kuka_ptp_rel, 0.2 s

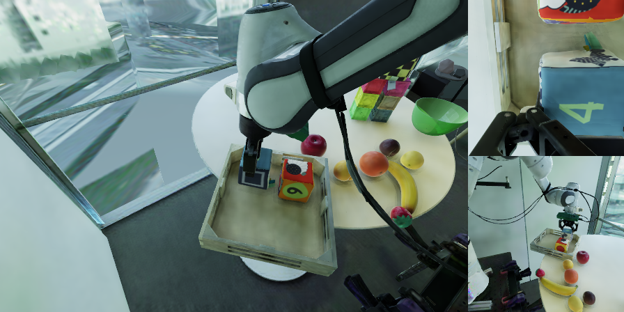R joints 15 31 3 -106 -1 136 -20, 615 194 86, 0 1 -100, -70 72 1, 68. Camera 315 448 518, 58 -38 -72, -55 -84 0

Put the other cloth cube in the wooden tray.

PTP_REL {A1 0.01, A2 0.67, A3 -0.01, A4 -0.04, A5 -0.05, A6 0.72, A7 0.03}
GRIP(27.9)
